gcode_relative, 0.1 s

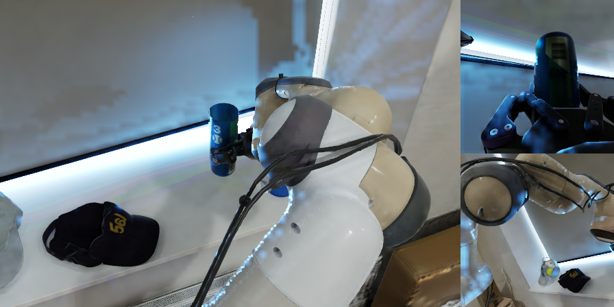R 693 -205 145, 71 49 -50, -57 82 -1, 73. Camera -185 1 907, 73 -19 -66, -25 -97 0

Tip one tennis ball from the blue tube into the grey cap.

G91 G1 X0.0 Y0.2 Z-9.9 A0.0 B0.1 C-0.2 S54.6
